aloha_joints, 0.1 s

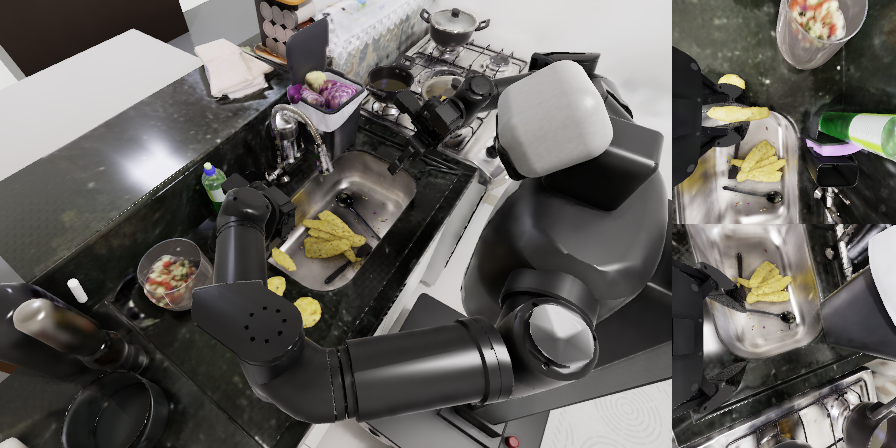R joints -33 -74 41 -131 -139 23 -80, 385 -282 62, 33 -9 -94, -27 -96 0, 92. L joints 83 136 77 -88 152 42 58, 517 169 68, 24 -6 -97, -8 -100 4, 24. Camera 125 451 822, 33 -48 -81, -83 -56 -1
[1.447, 2.373, 1.339, -1.535, 2.645, 0.739, 1.009, 0.26, -0.571, -1.291, 0.714, -2.278, -2.425, 0.399, -1.390, 0.99]

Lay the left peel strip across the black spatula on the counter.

[1.439, 2.322, 1.335, -1.516, 2.572, 0.795, 0.931, 0.00, -0.571, -1.291, 0.714, -2.278, -2.425, 0.399, -1.390, 1.00]
